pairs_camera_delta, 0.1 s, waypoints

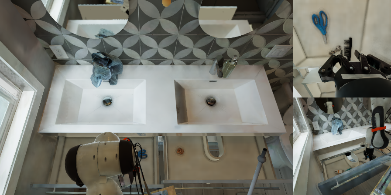R -154 464 1206, 0 49 87, -3 87 -49, 50. Camera 1098, 0 -46 -89

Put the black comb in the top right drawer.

position x=-25 y=+8 z=+3 rotation rx=+0.1 ry=+1.2 rz=+2.0 grip=+13
